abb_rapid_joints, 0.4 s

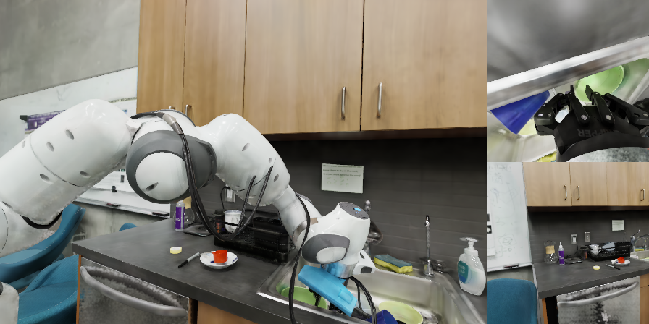R joints -71 51 32 -87 0 138 -35, 563 -478 97, 35 21 -91, 24 92 30, 31. Camera -168 -538 505, 91 41 1, 41 -91 3
MoveAbsJ [-71.3,51.4,32.0,-86.5,0.0,137.6,-34.7], vmax, fine, tool0;
g_MoveTo 31.0;

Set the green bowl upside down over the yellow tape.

MoveAbsJ [-68.9,55.5,30.8,-82.8,-0.8,138.6,-34.4], vmax, fine, tool0;
g_MoveTo 30.9;
